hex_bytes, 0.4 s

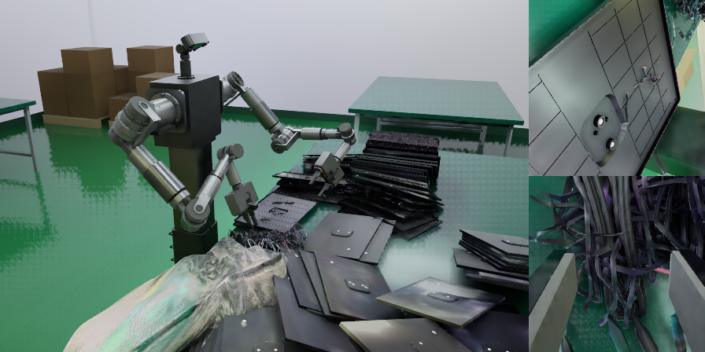R -45 813 1665, 37 91 -18, -43 0 -90, 32. L 232 767 1938, -57 59 -57, -51 -80 -32, 80. Camera 905, 0 34 94, 100 0 0

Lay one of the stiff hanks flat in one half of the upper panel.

7908178C184E804774B668108227ED89E7E987E022
